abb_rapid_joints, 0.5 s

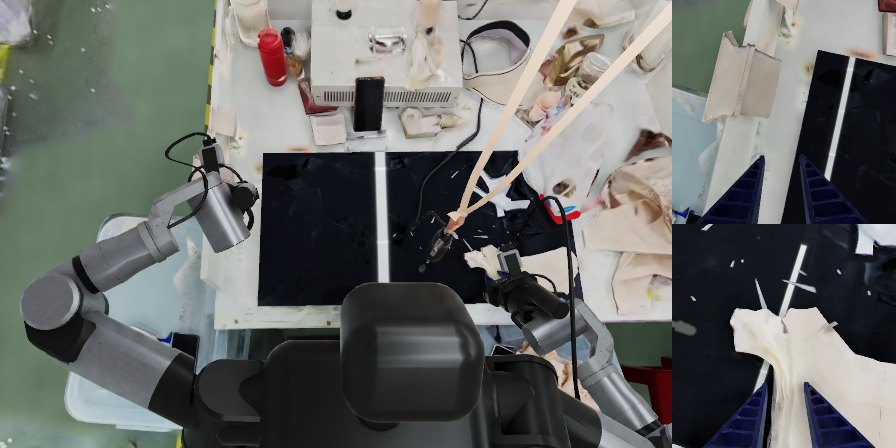R joints 26 -61 4 -128 -40 42 -78, 279 -330 21, 56 18 -81, 30 -95 0, 32. L joints -67 84 -54 -125 67 80 13, 418 279 215, 46 12 -88, 25 -97 0, 31. Camera 44 53 1224, 29 0 -96, -1 -100 0
T_ROB_R: MoveAbsJ [26.3,-60.5,3.8,-128.4,-39.9,41.7,-77.7], vmax, fine, tool0;
T_ROB_R: g_MoveTo 31.6;
T_ROB_L: MoveAbsJ [-67.3,84.3,-53.7,-124.8,67.1,80.0,12.6], vmax, fine, tool0;
T_ROB_L: g_MoveTo 31.2;

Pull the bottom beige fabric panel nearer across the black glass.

T_ROB_R: MoveAbsJ [26.0,-60.6,3.8,-128.5,-39.8,41.9,-77.5], vmax, fine, tool0;
T_ROB_R: g_MoveTo 0.0;
T_ROB_L: g_MoveTo 32.0;
